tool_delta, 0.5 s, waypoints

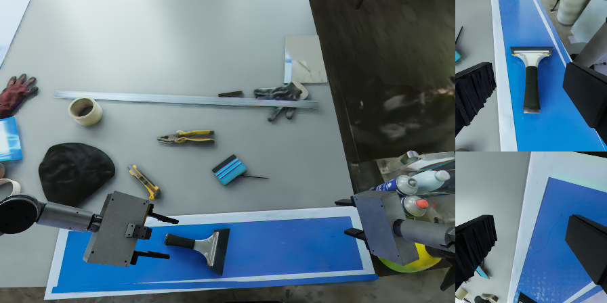R 326 653 90, -17 95 27, 27 31 -91, 72. L -150 611 34, 74 66 -13, -18 0 -98, 72. Camera 727, 0 92 40, 100 0 0

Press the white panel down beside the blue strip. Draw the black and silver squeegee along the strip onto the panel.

done
